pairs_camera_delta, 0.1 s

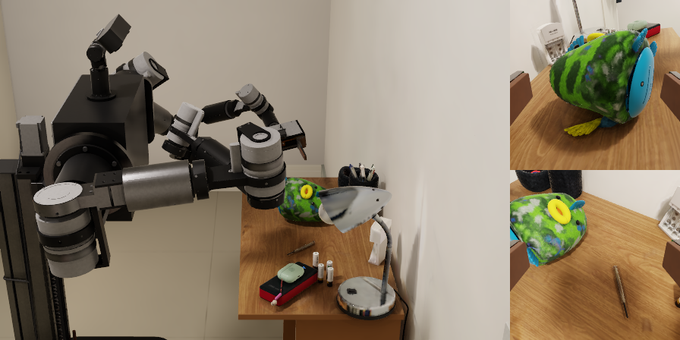R 33 27 1986, 75 26 60, 52 33 -79, 74. L 104 -31 2281, 25 54 -81, -96 25 -13, 74. Camera 1083, 0 -90 -43

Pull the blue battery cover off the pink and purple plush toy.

R: position x=-9 y=-1 z=+12 rotation rx=+1.5 ry=-1.1 rz=+1.1 | L: position x=+0 y=+0 z=+0 rotation rx=+0.0 ry=+0.1 rz=+0.0
